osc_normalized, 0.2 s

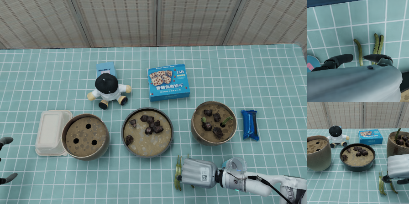R 277 -155 34, -1 -5 -100, 12 99 -5, 20, tips 1 105 119, -9 126 142, -13 84 77, -31 89 70, -47 89 61. L 334 414 173, 46 -36 -81, 88 4 48, 96, tips -1 70 144, 10 156 152, 17 85 87, 30 82 75, 47 84 65. Camera 220 -23 861, 39 0 -92, -3 -100 -1

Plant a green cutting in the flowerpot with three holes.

[-0.006, 0.006, -0.010, 0.000, -0.053, 0.049, 0.73, 0.000, 0.000, 0.000, 0.000, 0.000, 0.000, 0.000, 0.000, 0.000, 0.000, 0.000, 0.000, 0.000, 0.000, 0.000, 0.000, 0.000, 0.000, 0.000, 0.000, 0.000, -0.98, 0.000, 0.000, 0.000, 0.000, 0.000, 0.000, 0.000, 0.000, 0.000, 0.000, 0.000, 0.000, 0.000, 0.000, 0.000]
